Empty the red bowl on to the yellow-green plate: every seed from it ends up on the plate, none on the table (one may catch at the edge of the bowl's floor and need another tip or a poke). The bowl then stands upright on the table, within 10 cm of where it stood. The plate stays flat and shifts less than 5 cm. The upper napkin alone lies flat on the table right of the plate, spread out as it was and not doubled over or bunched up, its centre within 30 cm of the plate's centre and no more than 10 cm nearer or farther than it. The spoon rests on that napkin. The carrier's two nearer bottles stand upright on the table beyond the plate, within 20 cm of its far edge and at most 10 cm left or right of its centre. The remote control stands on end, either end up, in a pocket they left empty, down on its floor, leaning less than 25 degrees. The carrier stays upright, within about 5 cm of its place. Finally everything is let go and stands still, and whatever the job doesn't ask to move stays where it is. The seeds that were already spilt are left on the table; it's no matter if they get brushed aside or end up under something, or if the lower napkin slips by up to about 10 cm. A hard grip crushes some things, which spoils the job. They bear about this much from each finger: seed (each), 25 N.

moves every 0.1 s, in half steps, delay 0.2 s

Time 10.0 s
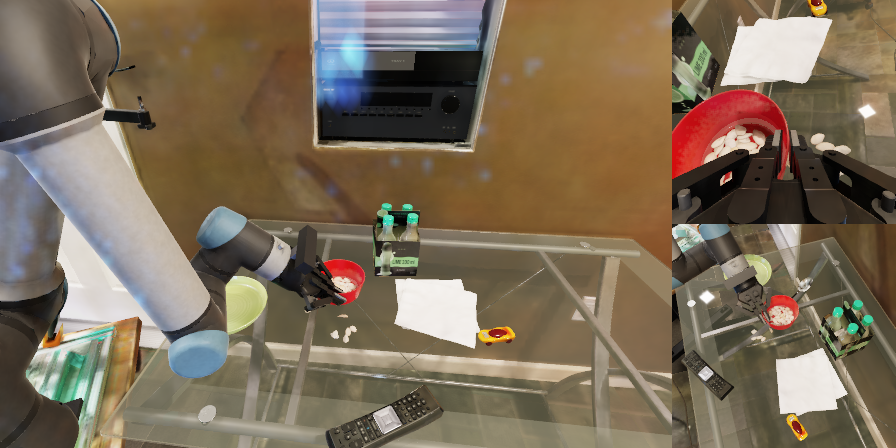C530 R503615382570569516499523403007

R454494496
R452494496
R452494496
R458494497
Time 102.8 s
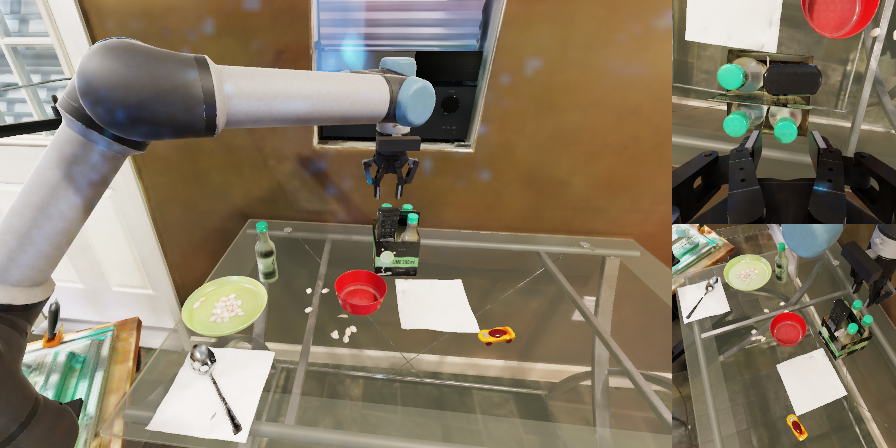C530 R535583441500600500400500497043

R498542500500508500500
R498546500
R498544500
R498544500
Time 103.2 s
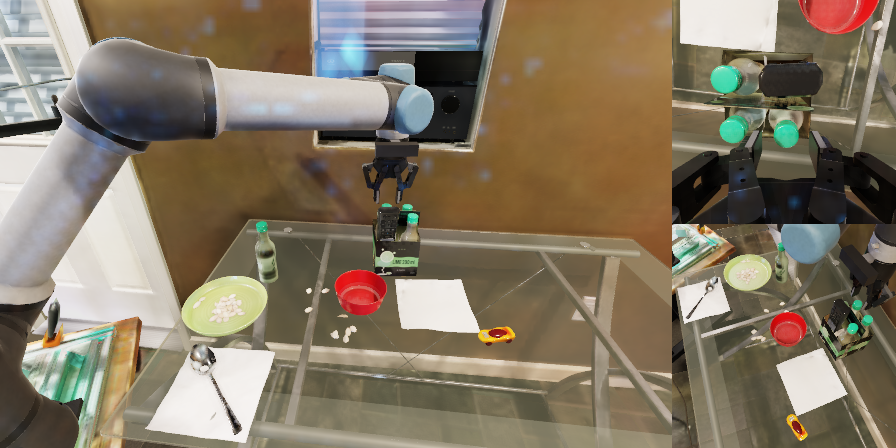C530 R535587441500600500400500502043

R498538500
R498534500
R498528500
R498524500
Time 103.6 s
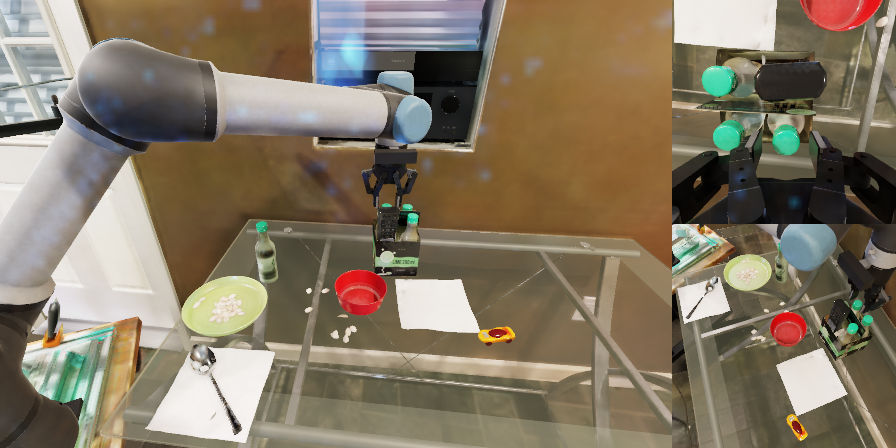C530 R535590441500600500400500502043

R498520500498502502460
R498518500498502502460
R500516500498500502460
R500514500
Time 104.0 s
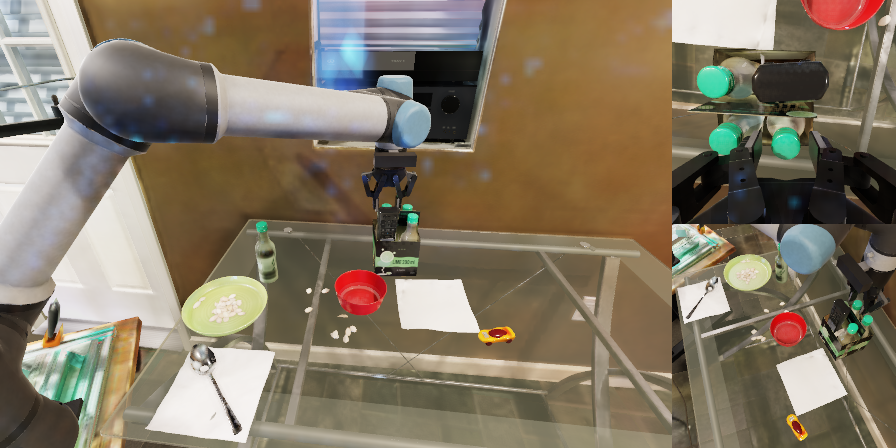C530 R535591441500600500400500502043

R500512502500500500466
R500508500500500500476
R498494500500500500476
R498480500498500500476
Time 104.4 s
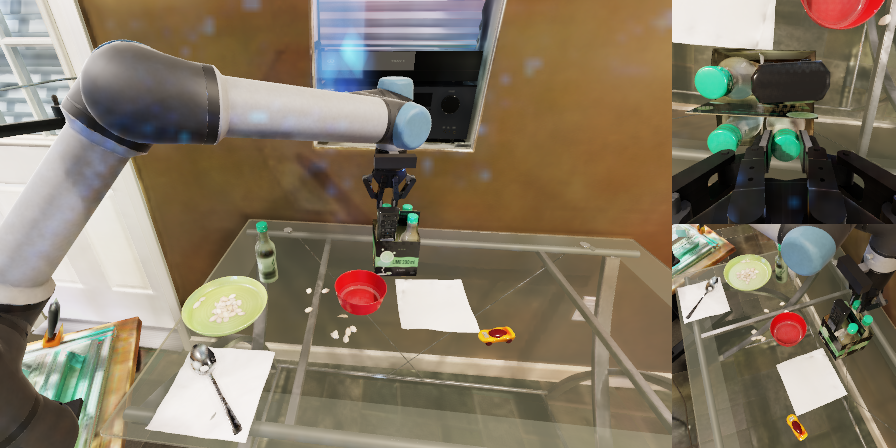C530 R535592441500600500400500502024

R498434500
R498390500
R498350502
R498320502
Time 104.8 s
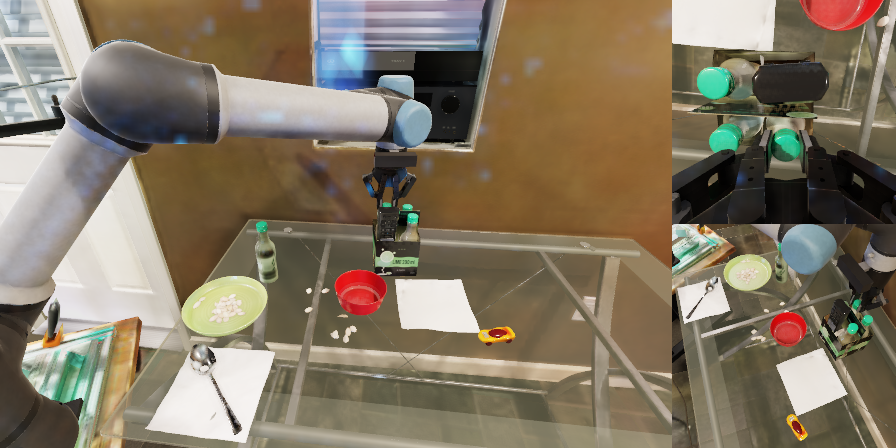C530 R535590440500600500400500503024

R498350502
R497374503
R497400503
R488416503
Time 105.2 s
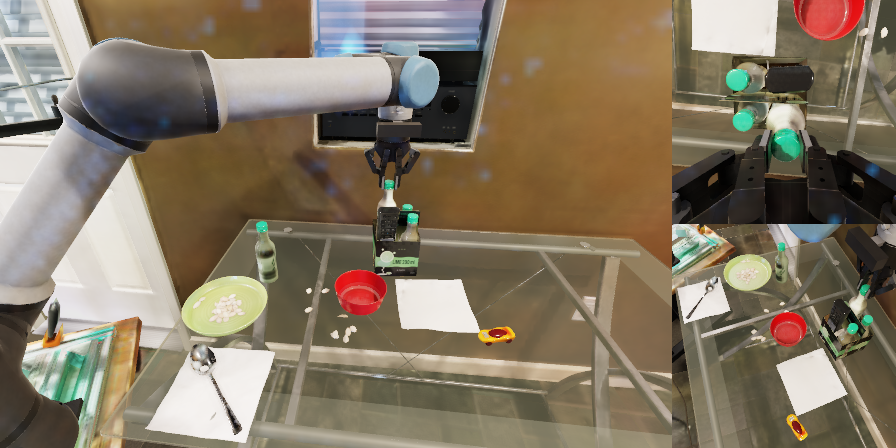C530 R535574440499600499400499503024

R480426502
R456420503
R435408504
R419398505
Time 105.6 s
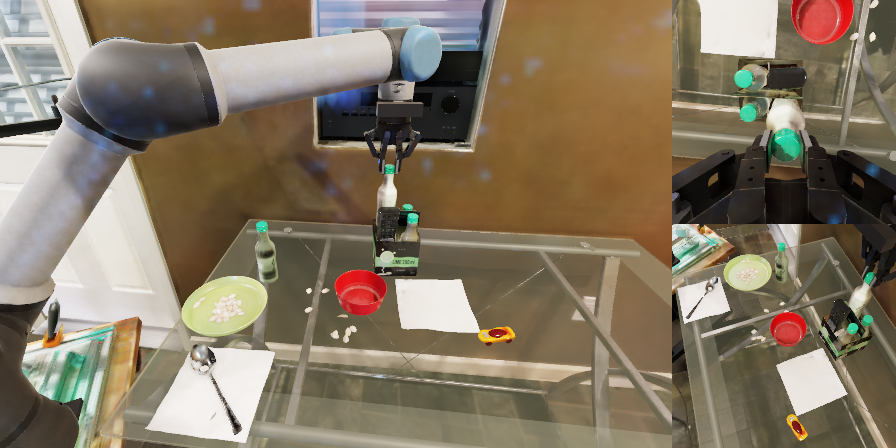C530 R534564440499600499400499503023

R409390505
R425412504
R446436504
R465460501
